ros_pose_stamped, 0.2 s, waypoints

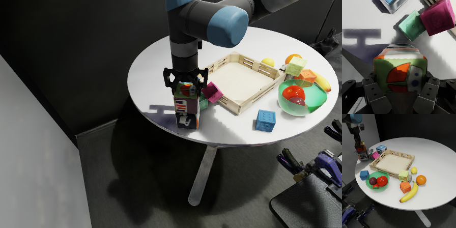R 569 313 145, 0 0 -100, -58 -81 0, 66. Camera 134 537 561, 65 -24 -72, -43 -90 -10
pose: {position: {x: 0.5695, y: 0.3128, z: 0.1447}, orientation: {x: 0.952, y: -0.307, z: 0.000, w: 0.002}}
gripper: {position: 0.0659}

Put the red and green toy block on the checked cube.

pose: {position: {x: 0.5676, y: 0.3123, z: 0.1420}, orientation: {x: 0.952, y: -0.307, z: -0.001, w: 0.002}}
gripper: {position: 0.0849}
